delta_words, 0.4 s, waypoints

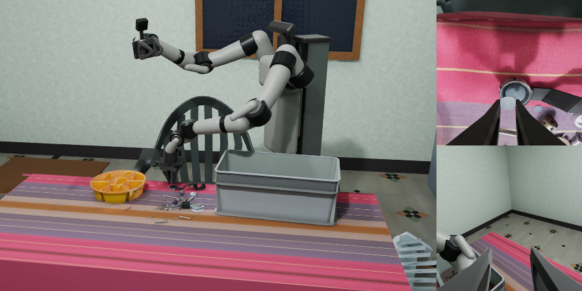R -224 269 1744, 57 -3 -82, -82 10 -57, 37. L -188 793 1752, -2 100 1, 99 2 -13, 15. Camera 829, 0 34 94, 100 0 0

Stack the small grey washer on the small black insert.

R right 0 tipaway 0 open 1 L right 6 up 2 tipnear 1 tipright 1 close 4
